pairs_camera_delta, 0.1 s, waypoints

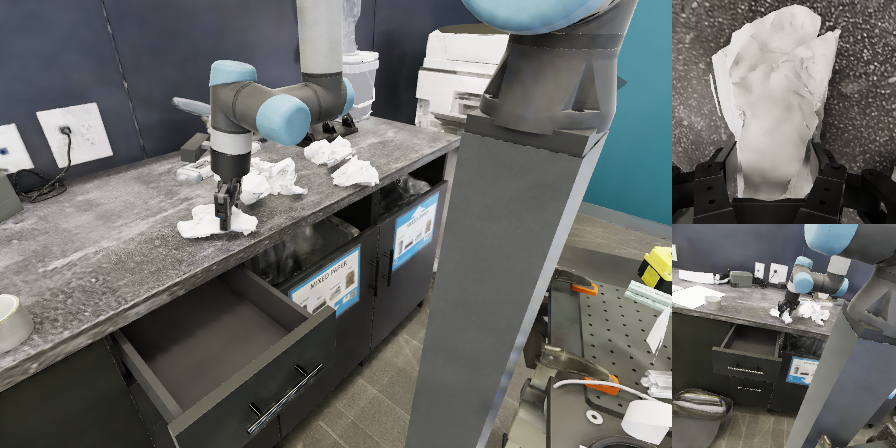R -225 -14 768, -18 84 51, 1 -52 86, 51. Camera 422, 0 -85 -52

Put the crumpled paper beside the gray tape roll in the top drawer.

position x=+4 y=-14 z=-22 rotation rx=+0.1 ry=+0.0 rz=-0.2 grip=-40
